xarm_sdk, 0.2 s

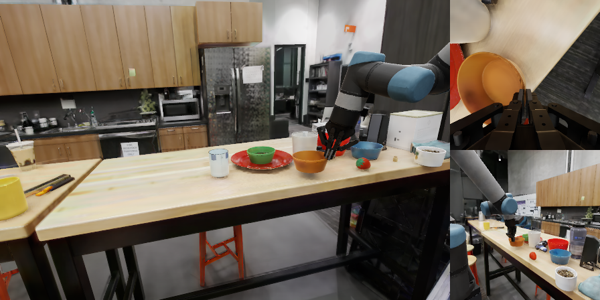R 410 104 92, 24 9 -97, -91 -33 -26, 3. Camera -30 708 327, 85 -44 -29, -47 -88 -6
arm.set_servo_cartesian([409.7, 103.7, 91.9, -165.0, -0.1, -70.0])
arm.set_gripper_position(28)

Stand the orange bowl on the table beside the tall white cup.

arm.set_servo_cartesian([411.5, 103.3, 91.2, -164.8, -0.2, -70.0])
arm.set_gripper_position(0)
